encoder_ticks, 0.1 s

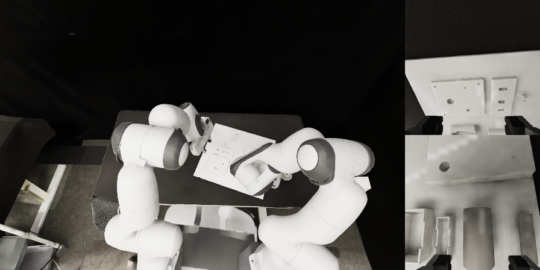R joints -33 25 50 -160 56 199 18, 363 -192 48, 21 10 -97, -29 -94 -16, 51. L joints -5 21 -9 -126 -35 138 -11, 506 67 118, -15 -41 -90, 94 -34 0, 57. Camera -145 49 1152, 57 4 -82, 7 -100 1
1673,2334,2613,225,2686,4315,2255,51,1986,2288,1942,614,1645,3624,1927,57

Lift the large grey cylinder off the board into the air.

1667,2396,2601,243,2652,4350,2248,53,1986,2288,1942,614,1645,3624,1927,57
